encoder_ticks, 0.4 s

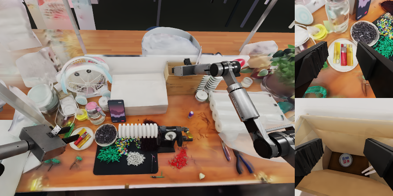R joints 165 -88 -70 -29 0 54 0, 762 -173 172, 70 17 -70, 19 -98 -5, 72. L joints 78 90 -98 -114 -28 82 14, 431 361 104, 51 -41 -76, -63 -78 0, 51. Camera 186 50 749, 56 -5 -83, -3 -100 3
3921,1052,1257,1717,2050,2658,2049,72,2939,3077,937,748,1727,2977,2212,51

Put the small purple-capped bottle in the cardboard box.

3859,1034,1253,1508,2057,2803,2052,67,2942,3077,937,750,1727,2977,2214,50
